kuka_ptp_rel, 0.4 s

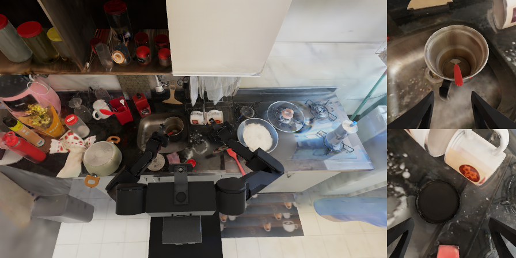R joints -40 47 49 -116 -36 -15 82, 445 -226 119, 56 0 -83, 50 -79 34, 99. L joints 21 -26 -38 115 24 24 -67, 445 115 81, 71 -26 -66, -37 -93 -2, 48. Camera -172 -27 1234, 50 -3 -87, -3 -100 2

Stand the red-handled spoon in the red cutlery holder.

R: GRIP(99.5)
L: PTP_REL {A1 0.78, A2 1.72, A3 -0.69, A4 -5.85, A5 0.36, A6 -1.00, A7 3.73}
L: GRIP(37.5)
